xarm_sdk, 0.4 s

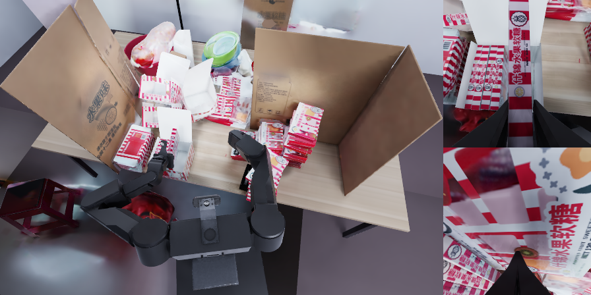R 628 -250 90, 26 -37 -89, 53 83 -18, 0. L 460 194 296, 67 -17 -72, -25 -97 0, 26. Camera -158 -43 1390, 50 -3 -86, -11 -99 -2
right.set_servo_cartesian([627.8, -250.0, 89.9, -168.4, 24.5, 152.0])
right.set_gripper_position(0)
left.set_servo_cartesian([460.3, 194.5, 295.8, -179.8, -43.7, -14.8])
left.set_gripper_position(219)

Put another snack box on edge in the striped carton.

right.set_servo_cartesian([604.0, -198.6, 77.3, -169.7, 21.6, 153.4])
right.set_gripper_position(3)
left.set_servo_cartesian([461.1, 191.8, 295.9, -180.0, -43.7, -14.7])
left.set_gripper_position(131)
